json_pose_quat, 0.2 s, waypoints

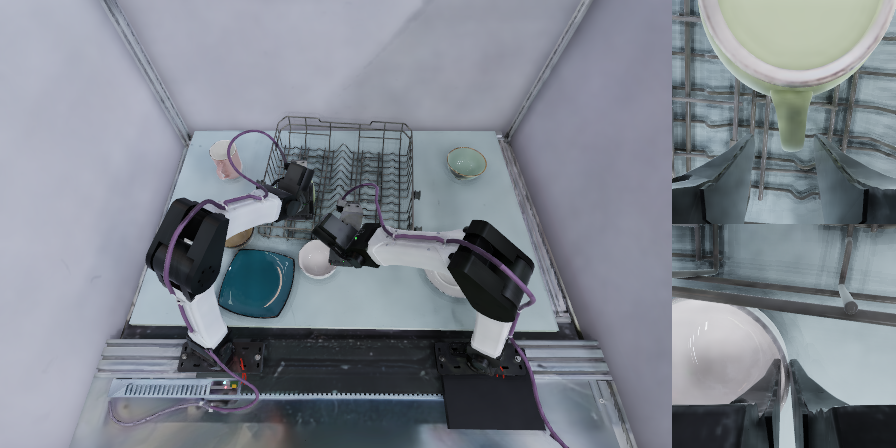R 254 27 49, 53 17 -83, 2 -98 -19, 5. L 395 142 52, 61 1 -79, 1 -100 -1, 42. Camera -119 12 855, 51 2 -86, 1 -100 -2
{"right": {"position": [0.254, 0.027, 0.049], "rotation": [0.095, -0.957, 0.018, -0.273], "gripper": 0.005}, "left": {"position": [0.395, 0.142, 0.052], "rotation": [0.004, -0.947, -0.004, -0.320], "gripper": 0.042}}

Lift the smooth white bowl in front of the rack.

{"right": {"position": [0.253, 0.027, 0.055], "rotation": [0.096, -0.956, 0.019, -0.275], "gripper": 0.000}, "left": {"position": [0.382, 0.141, 0.100], "rotation": [-0.002, -0.946, -0.006, -0.323]}}
